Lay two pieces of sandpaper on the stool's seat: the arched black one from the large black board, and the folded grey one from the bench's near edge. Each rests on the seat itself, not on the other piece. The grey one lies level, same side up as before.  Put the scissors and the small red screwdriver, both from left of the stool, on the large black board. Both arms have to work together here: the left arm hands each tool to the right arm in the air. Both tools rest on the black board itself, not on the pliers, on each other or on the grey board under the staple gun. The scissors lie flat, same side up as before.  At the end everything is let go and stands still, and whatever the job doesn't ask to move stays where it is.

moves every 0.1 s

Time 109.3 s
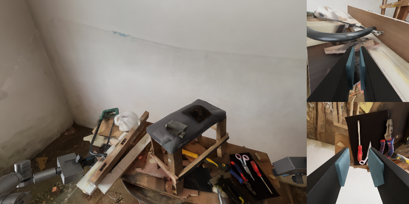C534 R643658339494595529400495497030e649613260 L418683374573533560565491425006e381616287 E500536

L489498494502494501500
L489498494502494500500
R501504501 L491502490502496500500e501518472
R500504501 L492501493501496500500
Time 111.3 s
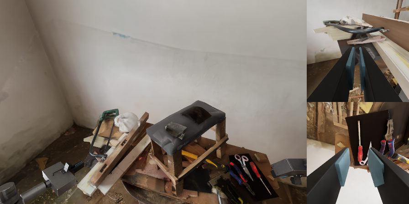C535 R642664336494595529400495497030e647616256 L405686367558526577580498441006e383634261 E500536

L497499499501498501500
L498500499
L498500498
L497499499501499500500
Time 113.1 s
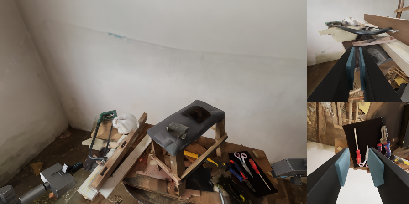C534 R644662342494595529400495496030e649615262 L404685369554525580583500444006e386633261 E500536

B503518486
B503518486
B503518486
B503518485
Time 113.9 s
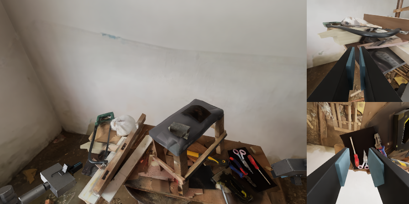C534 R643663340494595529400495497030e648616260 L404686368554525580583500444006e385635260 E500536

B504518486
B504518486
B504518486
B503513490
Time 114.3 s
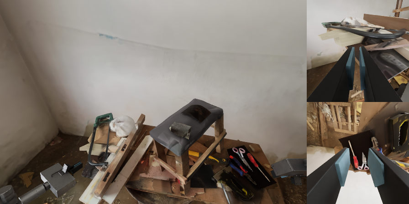C535 R643664339494595529400495495030e649616260 L403686364553525581583500445006e386635257 E500536

B502509494
hold
hold
hold
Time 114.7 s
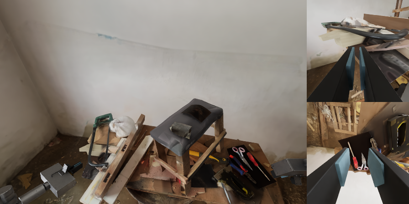C534 R641662340494595529400495496030e646615260 L401685367554525580583500444006e383633260 E500536

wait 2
L500500501
L501500502
L502501501501500499500
L502501502
L501501503
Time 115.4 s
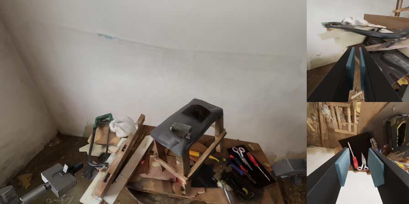C534 R641662340494595529400495496030e646615260 L402686368554525581583499445006e384633261 E500536

L500500502501500500500
L501499502
L502500502
L502501502501500500500
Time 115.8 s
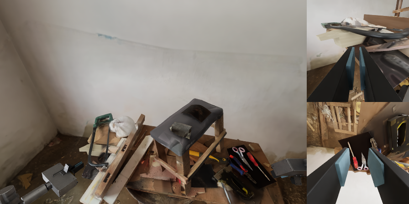C534 R641662340494595529400495496030e646615260 L402686368554524581583500444006e384632262 E500536

L501501502
L501500503501499500500
L502500503502499500500
L502501502
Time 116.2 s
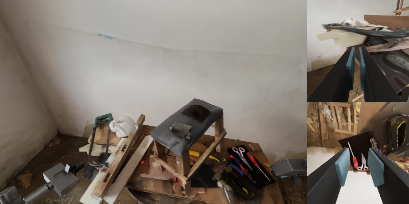C534 R641662340494595529400495496030e646615260 L403686369553522582584501445006e385632264 E500536

L501500502
L501500502
L502500502501500499500
L502500502
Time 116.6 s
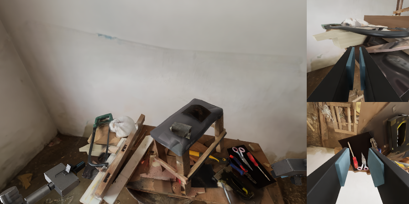C534 R641662340494595529400495496030e646615260 L404687370553521582584501445006e385631266 E500536

L501500503
L501500503501500500500
L501500503
L502500503501500500500
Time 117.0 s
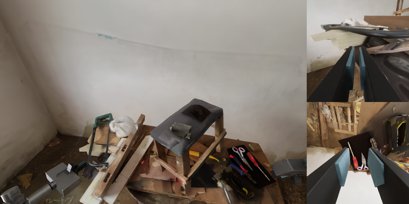C534 R641662340494595529400495496030e646615260 L405687371553520582584501445006e385630269 E500536

L502500503
L501500503501500500500
L501500502e497492513
L501500503
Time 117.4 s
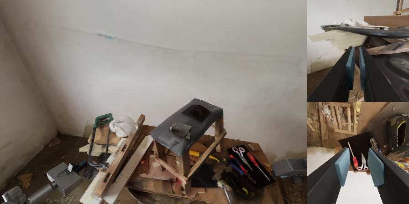C534 R641662340494595529400495496030e646615260 L406688372553519582584502445006e384628272 E500536

L501500503501500499500e495491514
L502499503e494490514
L500499504e498494508
L501500503
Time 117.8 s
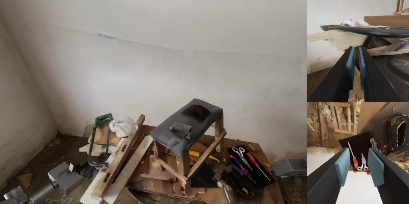C534 R641662340494595529400495496030e646615260 L406688373553518583584501446006e383625277 E500536

L501499503
L501499503
L501500503501500500500e501502501
L501501503
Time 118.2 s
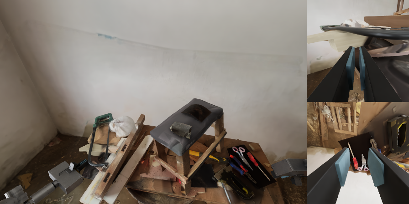C534 R641662340494596529400495496030e646615260 L406687373553518583584502446006e382624279 E500536

L502501503
L502501503
L501501503501500500500
L501500502
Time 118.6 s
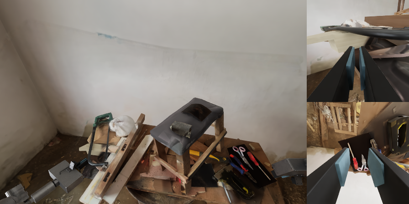C534 R641661340494596528400495496030e647615260 L406686374553517583584502446006e382624279 E500536

L501501502
L501500502
L502500503
L502501503
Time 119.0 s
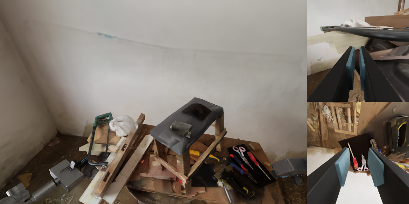C534 R641661340494596528400495496030e647615261 L407686375553517583584503446006e383624280 E500536

L501501503
L501501502
L502500503
L502500503
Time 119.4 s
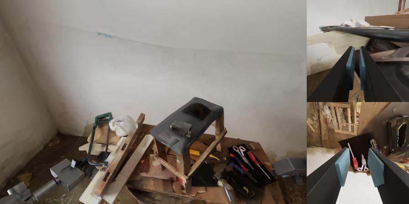C535 R640665337494596528400495496030e646619258 L407690373553517583584503446006e382628277 E500536

L502500503
L501501503
L501501503
L502500502
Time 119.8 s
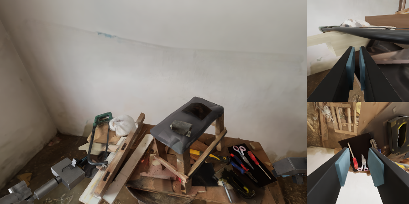C535 R640664337494596528400495496030e646618258 L407689374553517583584503446006e382627277 E500536

hold
L501500501
L502500501
L503500500
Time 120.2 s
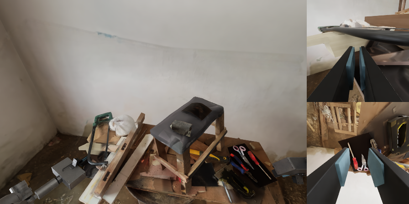C535 R640664337494596528400495496030e646618258 L408689374553517583584503446006e382627277 E500536

L503501500
L503501500
L503500500
L503500500
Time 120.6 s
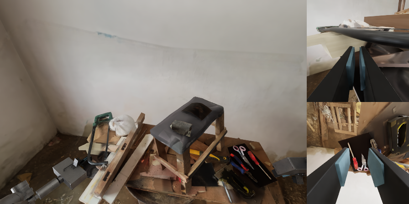C535 R640664337494596528400495496030e646618258 L409689374553516583584503446006e383628277 E500536

L503500500
L503500500
L502500500
L503500500
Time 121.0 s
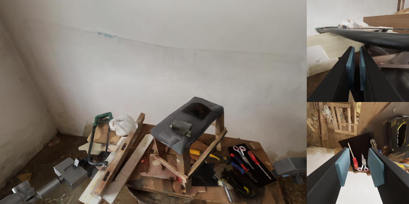C535 R640664337494596528400495496030e646618258 L410689374553516583584503445006e384628277 E500536

L503500499
L503500499e507513483
L503500499e504508490
L503501498
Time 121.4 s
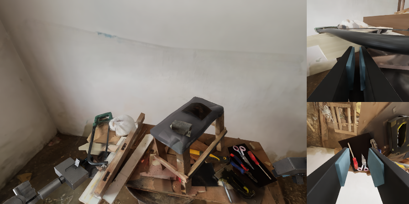C535 R640664337494596528400495496030e646618258 L411689374553516583584503446006e387632272 E500536

L503500499
L503500500
L502501500
L502501499
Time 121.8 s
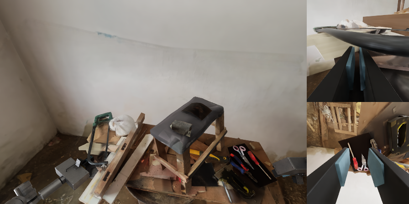C535 R640664337494596528400495496030e646618258 L412689374553517583584503446006e387633270 E500536

L503500500
L503500500
L503500500
L503500499
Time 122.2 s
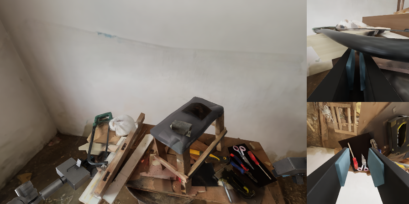C535 R640664337494596528400495496030e646618258 L414689374553516583584503446006e388634269 E500536

L502500499
hold
hold
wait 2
L496500496
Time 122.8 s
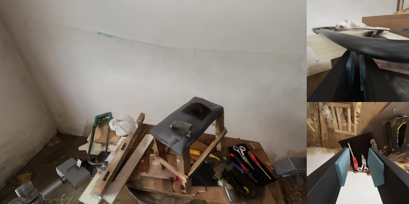C535 R640664337494596528400495496030e646618258 L414689373553516583584503446006e389634268 E500536

L492500492
L490501490
L490500490
L494500494
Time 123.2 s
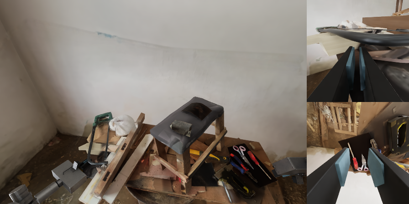C535 R640664337494596528400495496030e646618258 L411689370553516583584503446006e387636263 E500536

L495500493
L493499490
L492499489
L493499491
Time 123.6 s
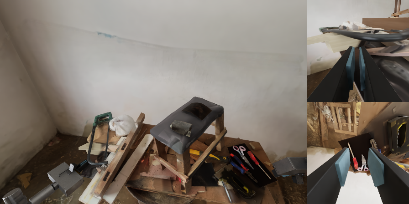C535 R640664337494596528400495496030e646618258 L408688366553516583584503446006e386638258 E500536

L494500491
L495499492
L495499493
L495500494
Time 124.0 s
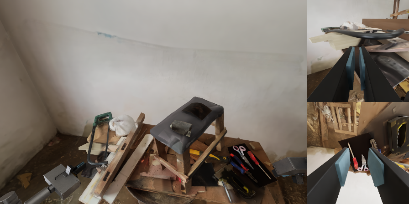C535 R640664337494596528400495496030e646618258 L406687363553516583584503446006e385639254 E500536

L496500495
L497500497
L496490494
L493479490
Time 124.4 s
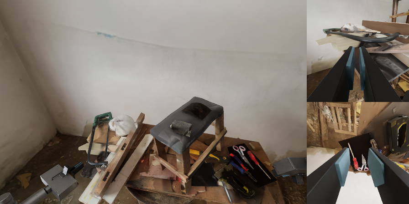C535 R640664337494596528400495496030e646618258 L404683360553516583584502446006e384640250 E500536

L496487493
L500498497
hold
hold
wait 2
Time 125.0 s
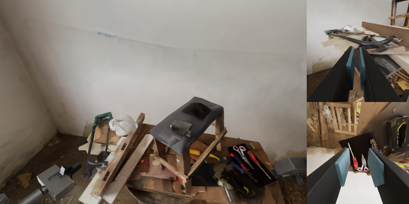C535 R640664337494596528400495496030e646618258 L403682359553517583584502446006e382640245 E500536

L496489494498500501540
L492477488496500501540
L490468481494500502528
L487461477492500503509
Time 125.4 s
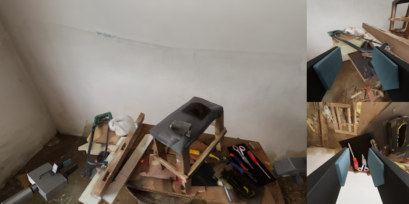C535 R640664337494596528400495496030e646618258 L399670353552524582585500447048e375639235 E500536

L490466479494501503500
L492474484495500502500
L495488491497500502500
L499498497
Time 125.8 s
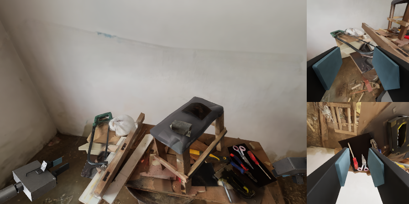C535 R640664337494596528400495496030e646618258 L396661348551530580584499446049e366634227 E500536

hold
hold
hold
hold
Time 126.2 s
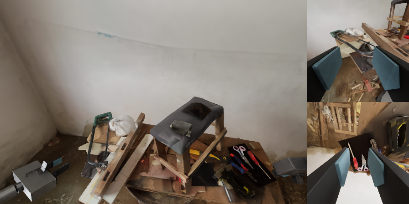C535 R640664337494596528400495496030e646618258 L396661348551530580584499446049e366634227 E500536

hold
hold
hold
hold
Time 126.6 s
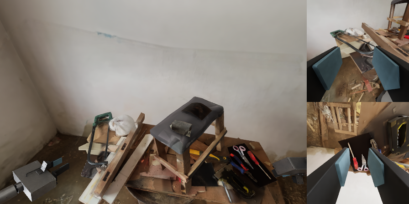C535 R640664337494596528400495496030e646618258 L396661348551530580584499446049e366634227 E500536

hold
hold
hold
hold
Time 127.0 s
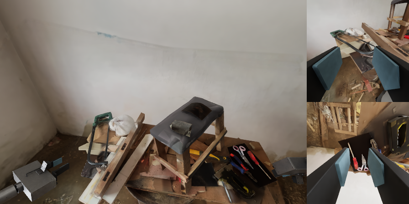C535 R640664337494596528400495496030e646618258 L396661348551530580584499446049e366634227 E500536

done
